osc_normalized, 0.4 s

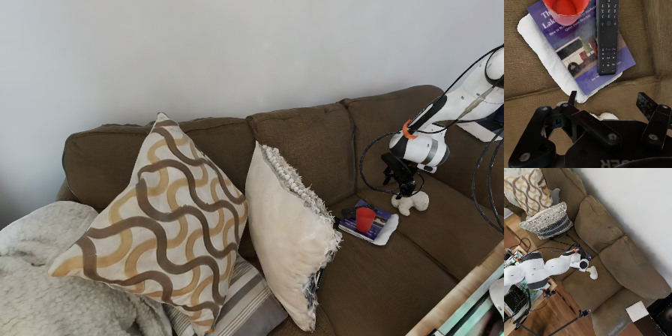R 505 -316 148, 11 8 -99, 95 -30 8, 88. Camera 77 708 884, 68 -45 -58, -53 -85 4

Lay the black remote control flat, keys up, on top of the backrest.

[0.100, 0.209, -0.013, 0.068, 0.039, 0.051, -1.00]
